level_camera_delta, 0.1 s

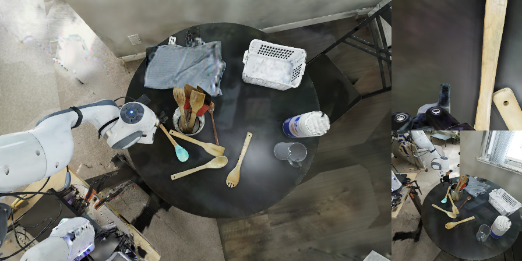R -185 907 91, 2 100 -1, 77 -1 64, 71. Camera 1005, 0 100 8, 100 0 0

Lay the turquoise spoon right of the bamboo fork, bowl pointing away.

R497525505501504503501
